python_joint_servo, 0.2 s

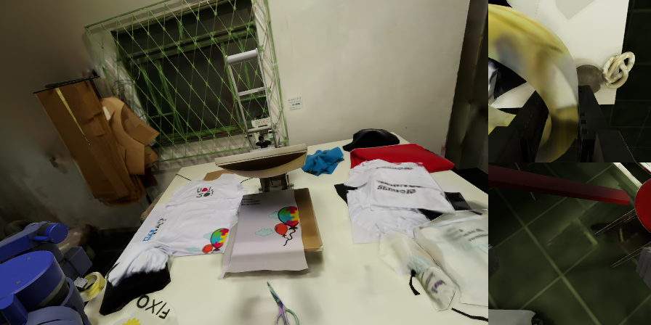R joints -94 78 99 -104 20 47 -8, 489 -414 -102, 61 1 -80, 0 -100 -1, 82. L joints -11 -50 12 -104 -86 73 89, -15 895 176, -5 8 -100, -80 -60 -1, 16. Base. Head 48 31. Camera 149 40 775, 55 72 -42, 71 -67 -22
right.servo_j([-1.643, 1.365, 1.733, -1.812, 0.350, 0.827, -0.140])
right.gripper.move(0.082)
left.servo_j([-0.186, -0.879, 0.215, -1.809, -1.494, 1.266, 1.554])
left.gripper.move(0.016)
base.move(0.000, 0.000, 0.000)
head.move(0.836, 0.540)

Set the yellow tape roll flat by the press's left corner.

left.servo_j([-0.152, -0.916, 0.145, -1.940, -1.501, 1.314, 1.464])
left.gripper.move(0.000)
head.move(0.838, 0.540)
